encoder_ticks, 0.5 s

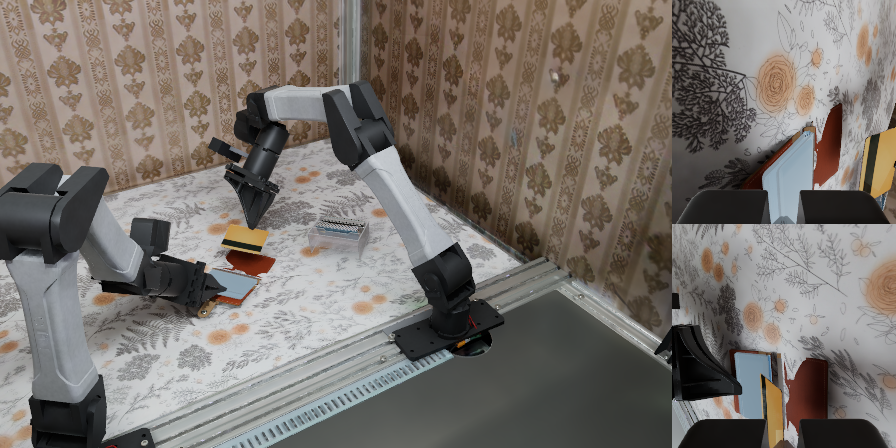R joints 16 137 122 -79 -41 -19, 365 -95 78, -24 61 -75, 47 -61 -64, 0. L joints -36 100 35 25 13 -80, 271 12 22, 47 -62 -63, 39 -50 78, 0. Camera -630 252 762, 74 -39 -55, -47 -88 0
2233,3611,3437,1154,1583,1835,0,1640,3185,2442,2332,2196,1142,0

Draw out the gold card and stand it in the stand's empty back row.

2239,3579,3418,1160,1611,1839,0,1636,3186,2436,2324,2185,1144,0
